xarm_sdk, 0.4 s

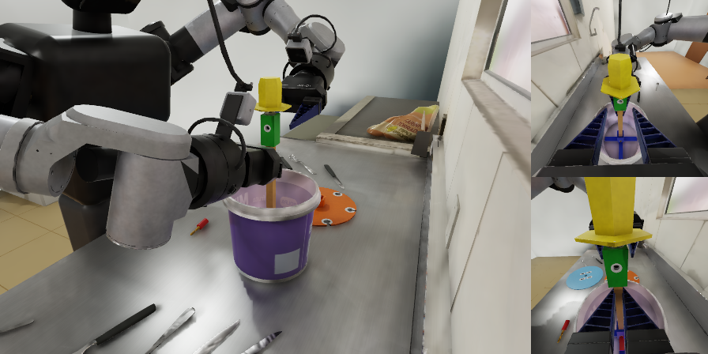R 431 -2 222, -1 98 -18, 100 1 1, 14. L 429 35 280, 3 -96 -27, -100 -3 -2, 49. Camera 666 -477 424, -42 81 -41, 89 46 0
right.set_servo_cartesian([430.8, -2.0, 222.3, 176.1, -79.9, 94.5])
right.set_gripper_position(113)
left.set_servo_cartesian([429.5, 34.8, 279.8, -176.1, -74.6, -92.3])
left.set_gripper_position(405)

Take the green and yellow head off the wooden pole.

right.set_servo_cartesian([430.7, -1.7, 222.3, 176.2, -79.9, 94.5])
right.set_gripper_position(0)
left.set_servo_cartesian([429.3, 14.2, 273.4, -176.8, -74.6, -91.5])
left.set_gripper_position(414)
